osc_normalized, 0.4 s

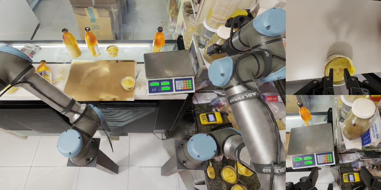R 371 -376 424, 50 -2 -87, -1 -100 2, 88. L 437 927 117, 1 -17 -99, 3 -98 17, 26. Camera -170 -32 956, 51 1 -86, 2 -100 1

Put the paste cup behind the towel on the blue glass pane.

[0.000, 0.000, 0.000, 0.000, 0.000, 0.000, -1.00, -0.093, 0.195, -0.080, -0.022, 0.008, -0.001, 0.41]
